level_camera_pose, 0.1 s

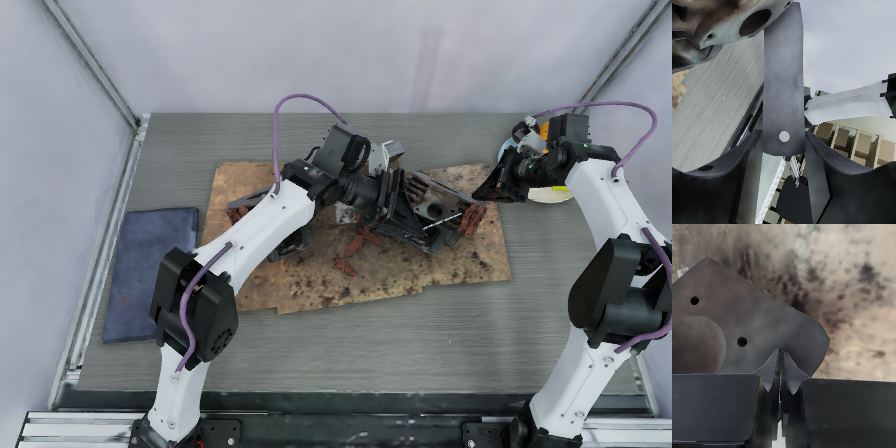R 301 740 439, -50 76 41, 79 59 -12, 0. L 131 643 303, 91 39 -16, 38 -92 -14, 32. Camera 842, -1 90 44, 100 1 0
R575685360450576541579559488000 L533661326591539484538408486032

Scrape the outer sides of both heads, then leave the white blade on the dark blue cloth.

R574687357448577537580559489000 L538663326589545494544411486000
